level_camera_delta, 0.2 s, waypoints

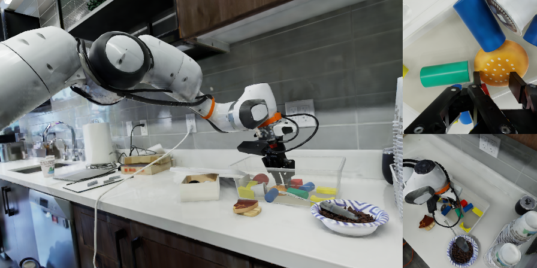R 256 243 784, 20 98 8, -37 0 93, 41. Camera 279, -1 6 100, 100 10 0

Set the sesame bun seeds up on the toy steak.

R497495501499501501501
